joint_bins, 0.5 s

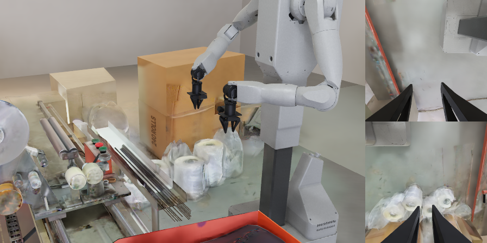R joints -1 -63 40 105 24 -31 60, 357 -355 238, 0 0 -100, 100 0 0, 18. L joints 5 27 -46 -104 -66 47 87, 358 66 240, 0 1 -100, -100 0 0, 42. Torso joints -54. Base. Camera 1252 1704 965, -34 -87 -34, -93 36 0

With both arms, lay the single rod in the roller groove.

128 128 128 128 128 128 128 49 128 128 128 128 128 128 128 118 128 148 129 130
